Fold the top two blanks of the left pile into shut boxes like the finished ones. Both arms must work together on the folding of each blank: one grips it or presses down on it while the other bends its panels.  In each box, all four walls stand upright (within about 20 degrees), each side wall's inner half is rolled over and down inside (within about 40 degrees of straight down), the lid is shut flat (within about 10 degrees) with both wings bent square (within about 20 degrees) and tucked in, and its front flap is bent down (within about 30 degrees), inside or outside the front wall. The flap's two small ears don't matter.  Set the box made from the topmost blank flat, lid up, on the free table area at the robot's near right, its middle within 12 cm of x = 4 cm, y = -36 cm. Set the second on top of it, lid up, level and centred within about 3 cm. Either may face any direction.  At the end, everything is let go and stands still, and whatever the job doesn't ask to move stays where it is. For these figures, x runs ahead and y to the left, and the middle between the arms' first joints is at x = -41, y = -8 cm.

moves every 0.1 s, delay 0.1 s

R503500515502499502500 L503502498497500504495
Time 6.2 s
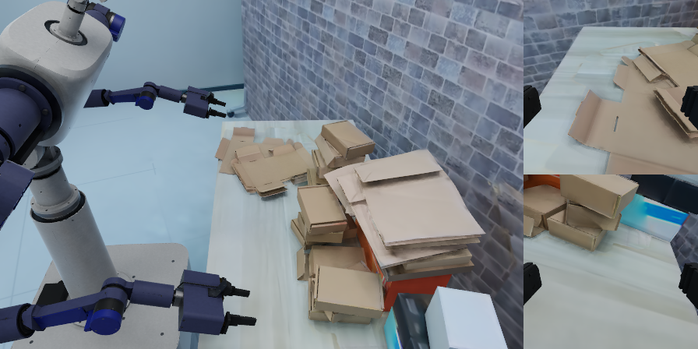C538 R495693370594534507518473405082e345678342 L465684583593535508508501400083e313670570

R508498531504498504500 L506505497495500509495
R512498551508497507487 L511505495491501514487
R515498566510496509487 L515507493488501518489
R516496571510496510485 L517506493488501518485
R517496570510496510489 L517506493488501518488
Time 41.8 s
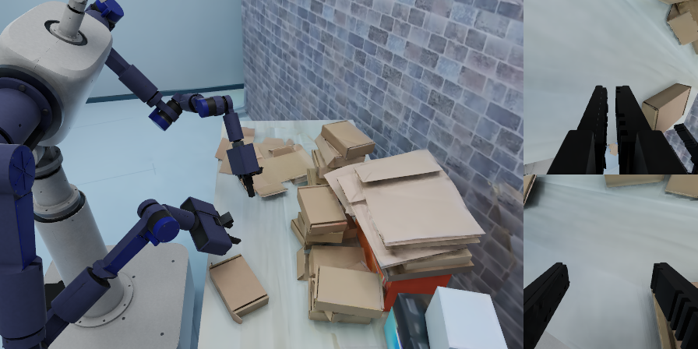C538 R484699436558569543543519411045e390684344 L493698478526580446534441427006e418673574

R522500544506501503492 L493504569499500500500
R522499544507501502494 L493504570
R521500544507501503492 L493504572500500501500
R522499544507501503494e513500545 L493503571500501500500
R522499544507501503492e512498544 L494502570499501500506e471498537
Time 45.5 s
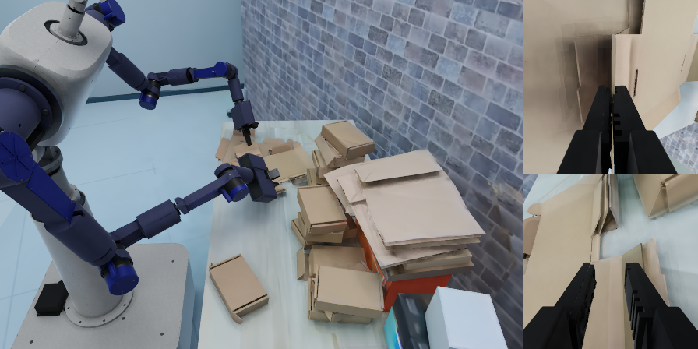C538 R513708499552561560533550420017e410679398 L488708561524578443530438428001e388672617

R498507504 L494495514
L498499503
hold
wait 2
R500506504500499500500
R499512509
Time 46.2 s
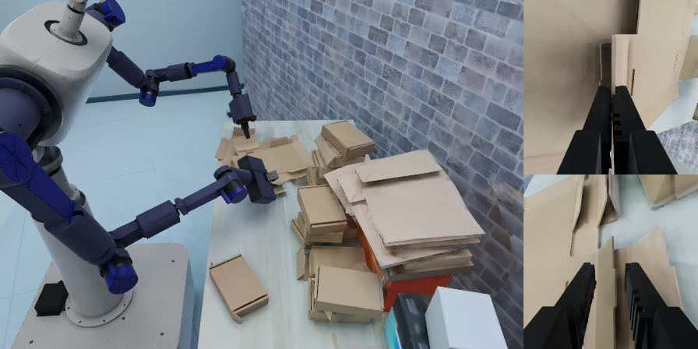C538 R512711500552561560533550420017e410679399 L487706566525578443530438428001e386671620

R498513509
R497512508
R498506505
R498499504
R498495505
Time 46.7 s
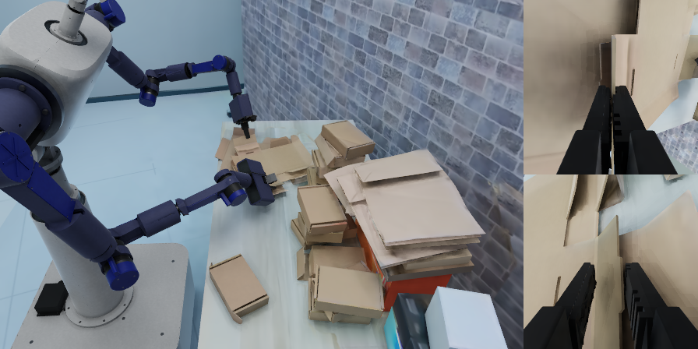C538 R511716504552561560533550420017e410678401 L487706565525578443530438428001e386671620

R498493505
R497493506500499500495
R497494507500499500495
R499500503500500501493
R500506499500500501494
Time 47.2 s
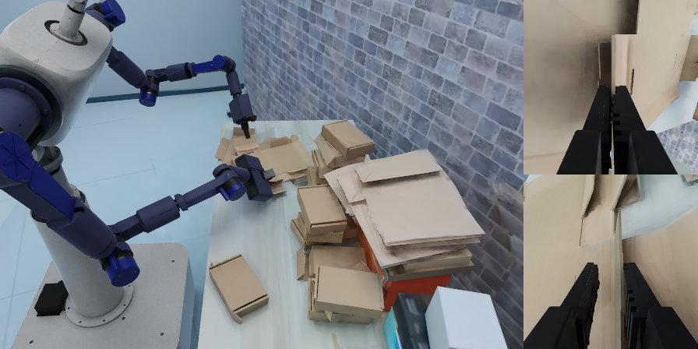C538 R510713507551561560535550420011e409677403 L487706565525578443530438428001e386670620

R500504499500500500491
R500501500500500500494
R500488500499500499500 L500495500504500502500
R500476501497500498500 L500490499508500504500
R500471502497500498500 L501487499509500503500
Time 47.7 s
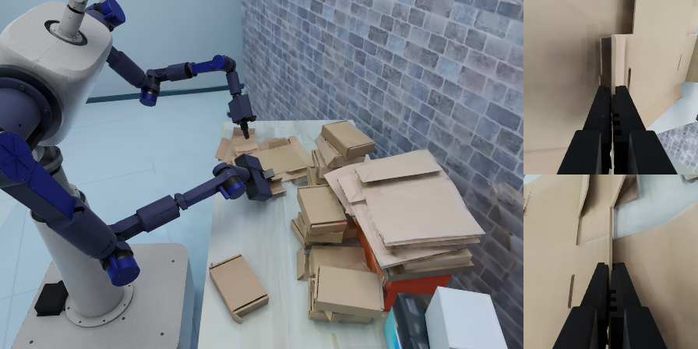C538 R509710507551563559535547419001e409677404 L487704565522582448533443424001e389669620

R500471502497501499500 L500487499509500503500
R500471502497501499500e499494514 L500487499509500504500
R500470502497500499500 L501486499509500504500
R500484501 L501492499505501501500
R501496501 L501498499
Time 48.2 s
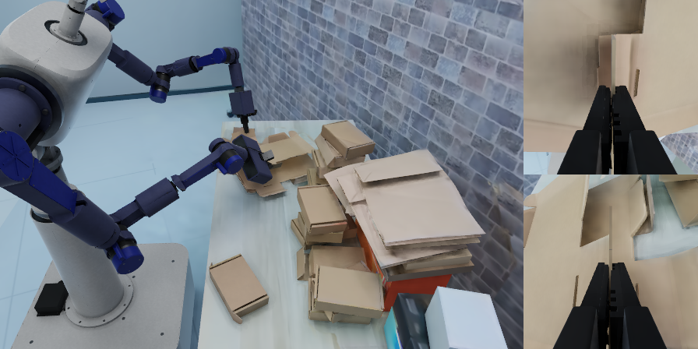C538 R509696508552565556536542417001e410674409 L487698565517590460536457417001e398666621

hold
hold
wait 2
R489502499499501499500 L494499499501501501500
R479504497498502499500 L489499498
R463502494495504498500 L474498494502503501500
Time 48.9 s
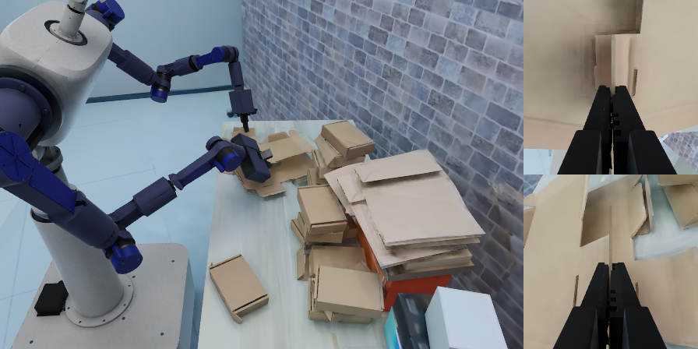C538 R507696507554565554535541416001e406675409 L485697564517591461535458416001e398666621

R449498490493505497500 L461497491503505501500
R442497488493506497500 L457498488504506501500
R441499485491506497500 L457498485504506502500
R451500472490508498500 L470499471504508502500
R461501460489509498500 L483501458504509501500
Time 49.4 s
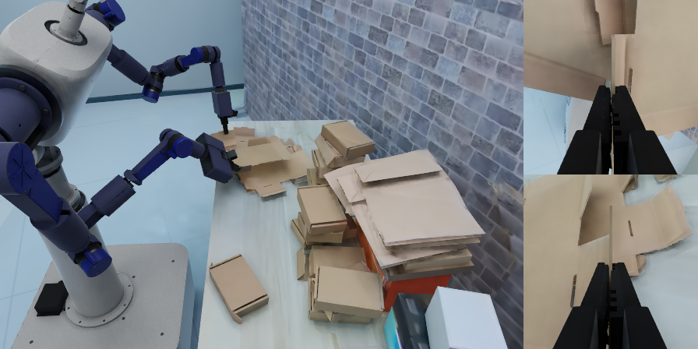C538 R476696498563569535526525406001e383679408 L464697555509594467525465410001e394668619

R477502452489508498500 L498501450504509501500e533510465
R489504449490508498500 L508501446504509501500e541509457
R493505448490508498500e477503487 L512501443504509500500
R493504448491508499500e477502488 L512501444504508500500
R493504448490509499500 L511501443504508500500
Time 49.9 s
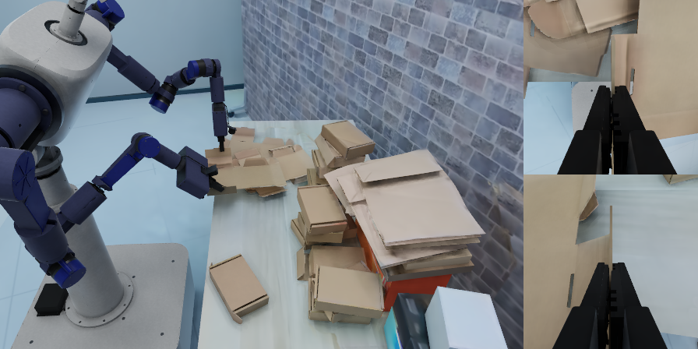C538 R469697471570571511510506401001e369681401 L466698526502596473510473404001e411670600

R493505449490508499500 L511501443504509500500
R493505450491508500500 L511501443504509500500
R494504449490508500500 L511501443504509500500e527492447
R494507453490508501500 L511504446503508499500e520492449
R494511458491508501500e488500491 L509507449503508499500
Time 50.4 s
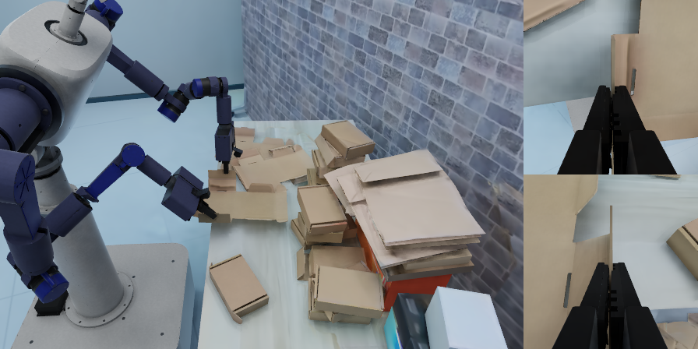C538 R466699446570570489496489401001e363682393 L471700498499598480496480402001e426667578

R496517471495504500500 L504515465502505500500
R498524482 L500521479
R499521490 L500520491
R499515496 L500515497
R500507498 L500507499
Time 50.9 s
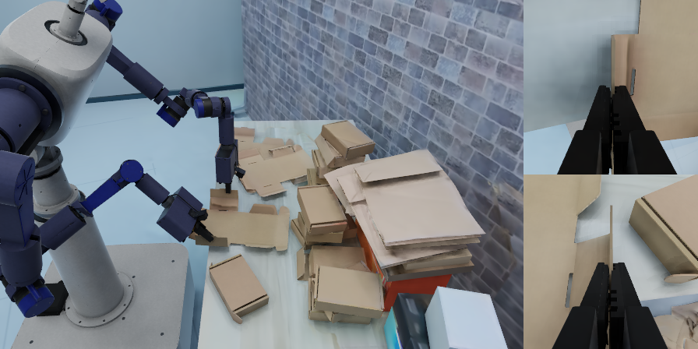C538 R465708433569569481489483402001e359683386 L473709486499599483490483402001e429665566

hold
hold
hold
hold
hold
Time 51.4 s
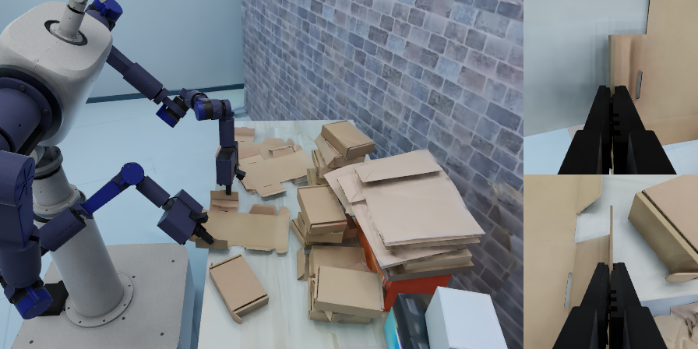C538 R465709433569569480490483402001e359683385 L473709485499599483490483402001e429666566

hold
hold
hold
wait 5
R502500507505500500518
R505500514510500499518
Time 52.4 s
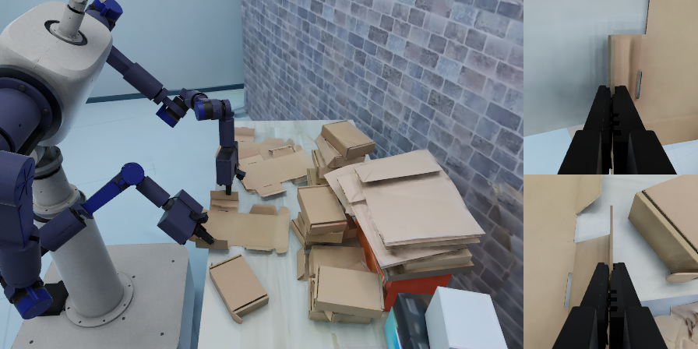C538 R465709434569570482490484402005e359683386 L473709485499598483490483402001e429666566

R504503514504500500519
R502506513497500500510
R502506510502500499500
R501506506508500500500
R500507502507500500500
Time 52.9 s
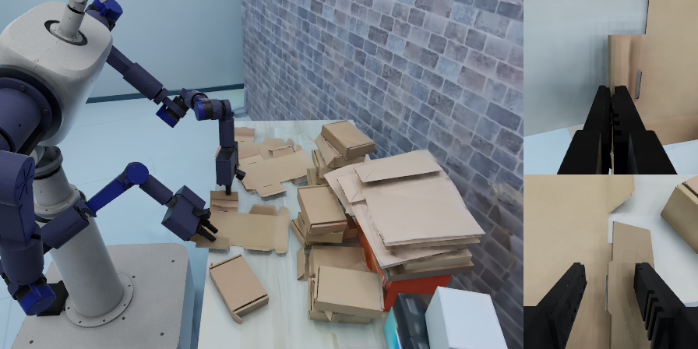C538 R467712441570571489491494401028e359683386 L473709485498598483490483402001e429666566

R499508500506500499500
R499497496509500499500
R499486492511500499500
R499491482511500499500
R498499474511500499500
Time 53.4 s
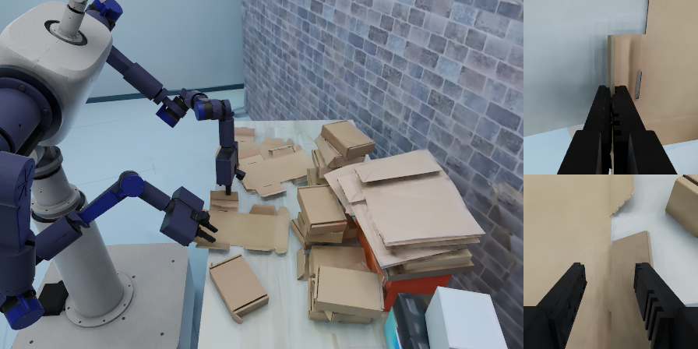C538 R467710438571570502491513401028e357684378 L473709485498598483490483402001e429666566

R498509483505500499500
R499516495e492498493
R499516500e494498499
R499514500
R501508508500500500510
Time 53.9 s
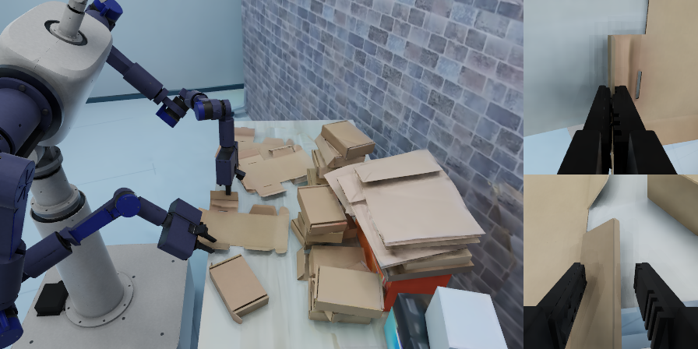C538 R466716434572570506491517402028e354684370 L473709485498598483490483402001e429666566

R502503515500500500510
R502495516
R502490515
R501498510496500500480
R501507505492500501480
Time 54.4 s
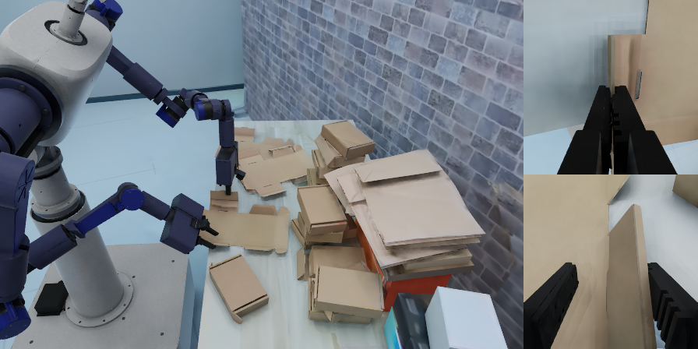C538 R467716440572570503490515402027e354683376 L473709485498598483490483402001e429666566

R500507500496500501473
R500504496500500500480
R500502496499500500493e496499500
R500500499499500500495e496499503
R500497501500500500515
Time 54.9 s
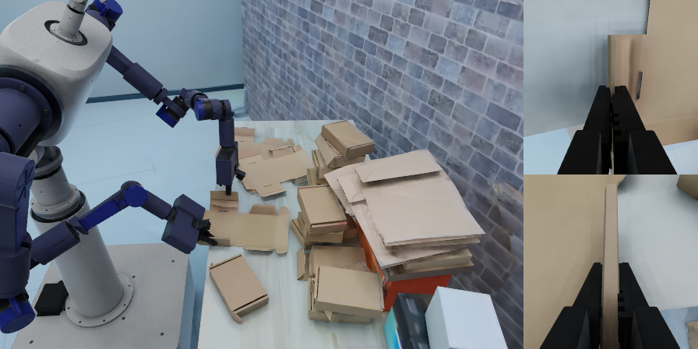C538 R467717440571570501490511401006e355683379 L473709485499598482490482402001e429666566

R500494501500500500515
R500479499500500500514
R500466498500500500507
R523478495503499507506
R546495491505498513500
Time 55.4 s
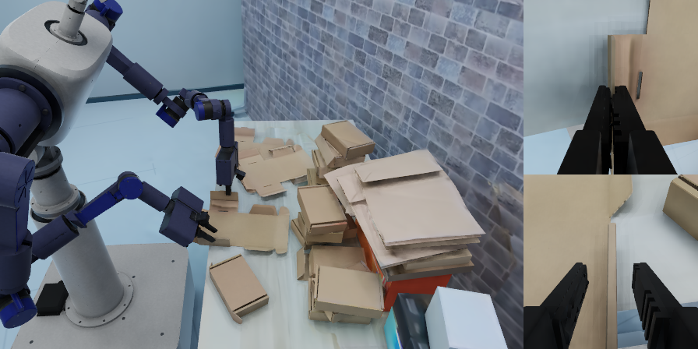C538 R470709439567574503492511401028e361683384 L473709485499598482490482402001e429666566

R554497489505499514505e561505530
R554496490505499515500e565499533
R551503491505499514505
R548510491505499513500
R528520495503500507500
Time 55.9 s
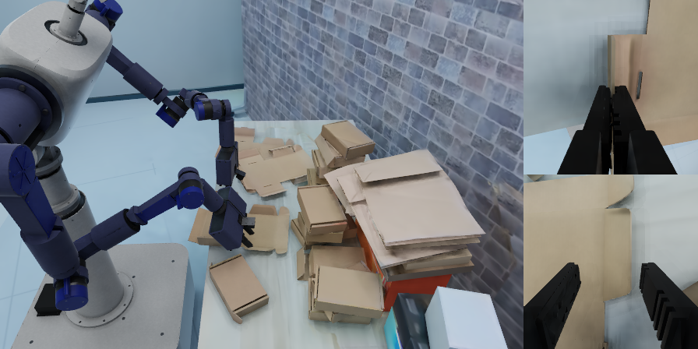C538 R497711433544589511491517402036e388685395 L473709485499598482490482402001e429666566

R511527498
R502519504
R501505509
R500497508498500500490
R501493507496500500490
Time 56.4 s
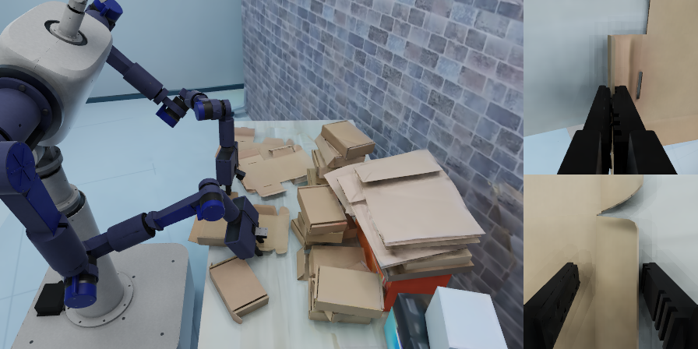C538 R500717435544589511491516402031e394683397 L473709485499598483490482402001e429666566

R501495506491500501483
R501497506487500501486
R501498505486500501480
R501500504485500502484
R501500502491500501500
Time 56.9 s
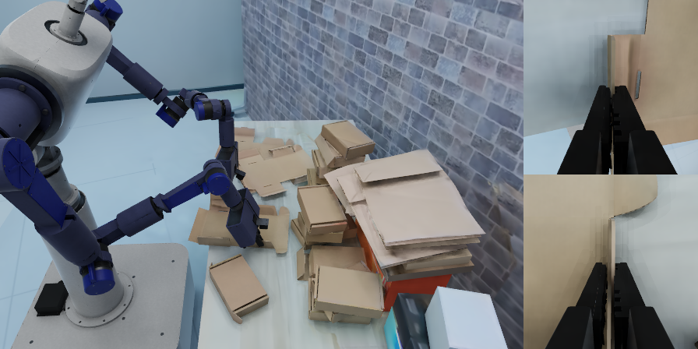C538 R501716438541590489490493401002e399681402 L473709485499598482490482402001e429666566

hold
R500499501501500500520
R500499501502500500520
R499486500505500499510
R499473500509500499500
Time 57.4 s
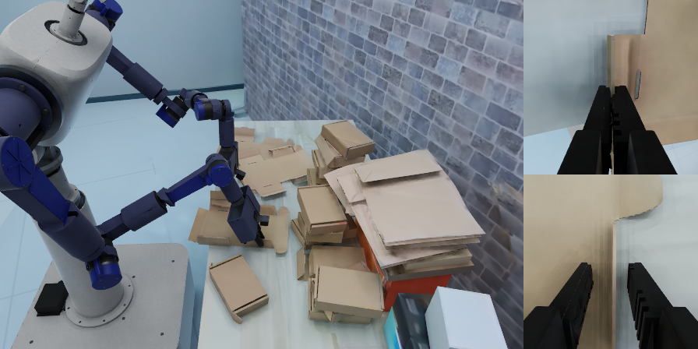C538 R501714439542590492490495401020e401679404 L473709485498598483490483402001e429666566

R500483500506500500500
R501496500
hold
hold
hold
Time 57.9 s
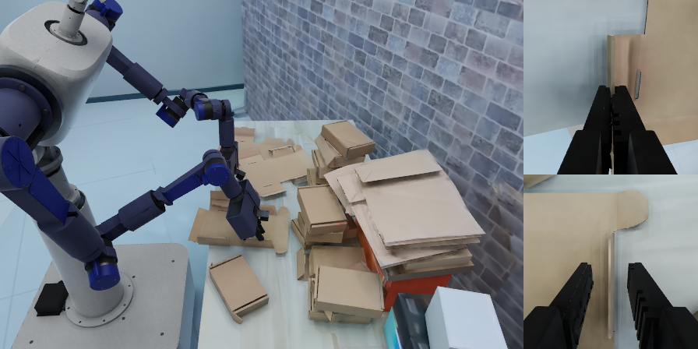C538 R501709438542591496490500401020e397680402 L473709485498598483490483402001e429666566

R487498501500500496500
R474498502499500492500
R457497504499500488489
R445496505499500485489
R440498505498499484492
R440497505498499483500
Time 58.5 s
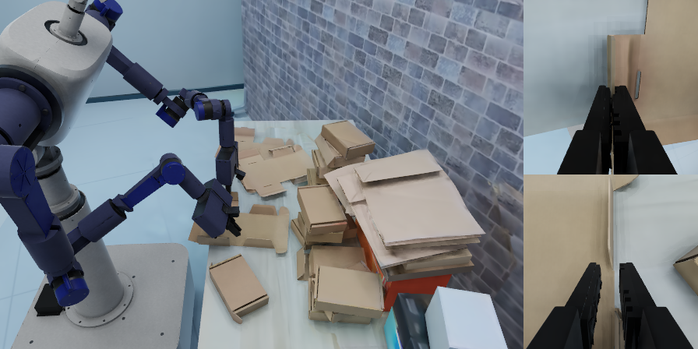C538 R481707440560580494490500401008e377684394 L473709485498598483490483402001e429666566

R441501510498499490494
R441505516499499497500e451489492
R444509519e455486497
R444513520
R461532513
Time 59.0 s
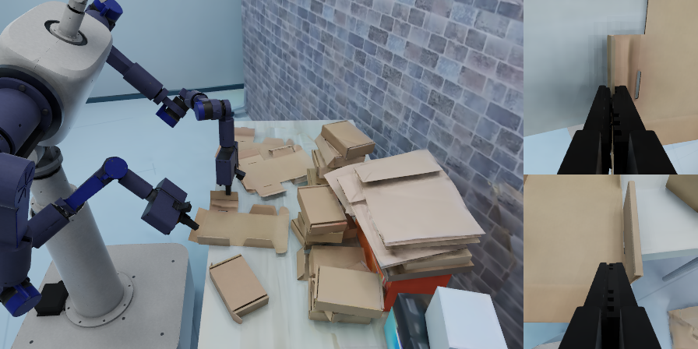C538 R447710448570571493490500401000e350681384 L473709485498598483490483402001e429666566

R478550507
R498530500
R514505498
R517494498
R513490499
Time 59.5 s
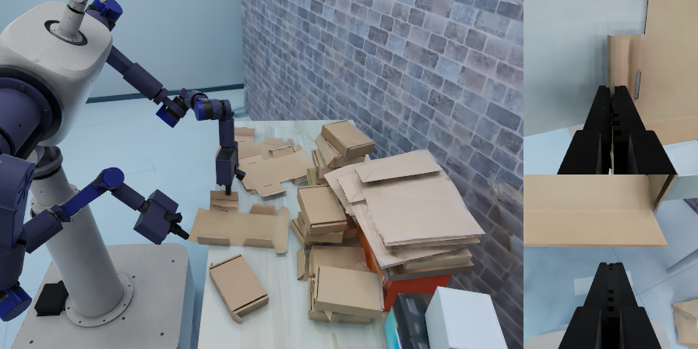C538 R445722450570571493490500400000e348680382 L473709485498598483490483402001e429666566

R512488499e501499508
R513488499e502499508
R513492499
R513495499
R508497499
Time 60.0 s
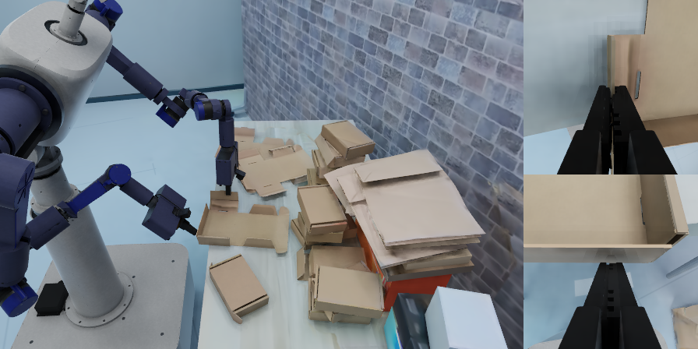C538 R452717449570571493490500400000e350680385 L473709485498598483490483402001e429666566

R502499500
R495483495500500500514
R490467491500500500514
R512478480507500499518
R537493469514500498510
